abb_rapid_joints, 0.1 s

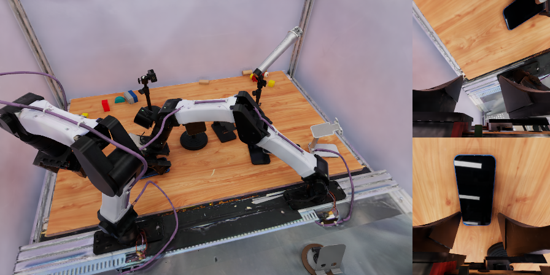R joints 61 147 131 -52 -13 -33, 254 194 22, -1 44 -90, 99 11 4, 84. L joints 48 71 68 -80 21 72, 156 432 171, 34 -16 -93, -43 -90 0, 86. Camera -403 163 779, 69 -16 -70, -23 -97 0
T_ROB_R: MoveAbsJ [61.3,146.7,131.4,-51.8,-13.5,-32.8], vmax, fine, tool0;
T_ROB_R: g_MoveTo 84.5;
T_ROB_L: MoveAbsJ [47.9,70.9,67.6,-79.8,21.2,71.8], vmax, fine, tool0;
T_ROB_L: g_MoveTo 85.5;

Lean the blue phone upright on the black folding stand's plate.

T_ROB_R: MoveAbsJ [62.0,148.0,131.8,-50.8,-13.3,-32.1], vmax, fine, tool0;
T_ROB_R: g_MoveTo 85.3;
